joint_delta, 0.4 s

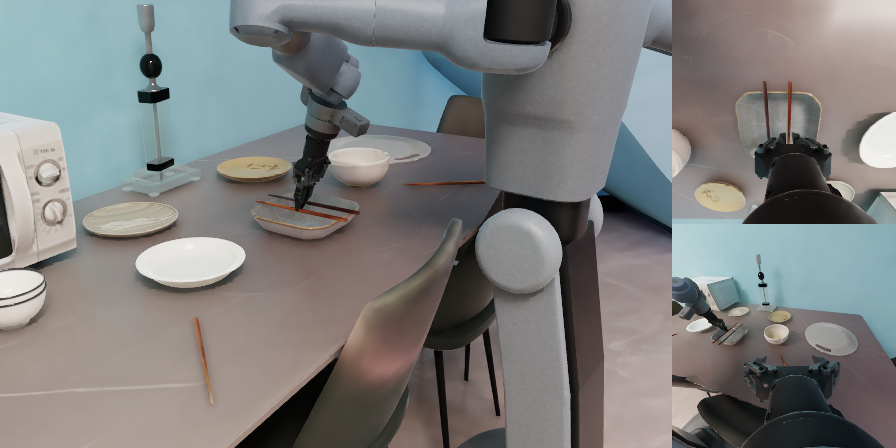R joints -129 52 109 123 50 -35 -51, 297 -449 266, 75 31 -59, 38 -93 -1, 103. L joints 145 59 -94 -102 24 -5 63, 498 80 58, 31 2 -95, -7 100 0, 15. Camera -386 1129 541, 56 -75 -36, -80 -60 0

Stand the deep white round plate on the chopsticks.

L494498497496495498504514
